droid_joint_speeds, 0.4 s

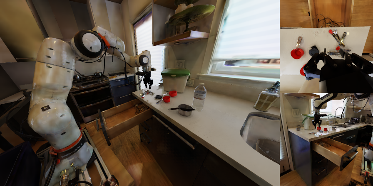R joints 6 26 -6 -89 0 113 17, 674 1 86, -5 -5 -100, 29 95 -7, 60. Camera 73 -478 380, 64 65 -41, 68 -73 -9

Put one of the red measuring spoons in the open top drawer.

[0.03, 0.01, 0.01, -0.01, 0.04, 0.09, 0.15, 0.31]
